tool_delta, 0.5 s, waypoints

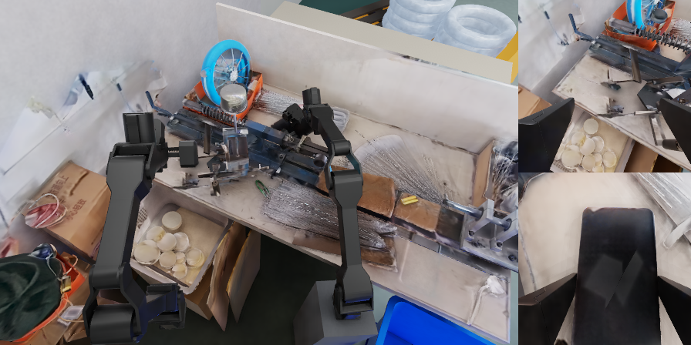R 123 872 766, -34 83 44, 78 -1 62, 70. L -238 632 496, -4 68 74, 100 1 4, 86. Camera 891, 1 83 56, 100 -1 0

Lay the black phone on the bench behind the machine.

R498500502500499500512 L500500500500500500499
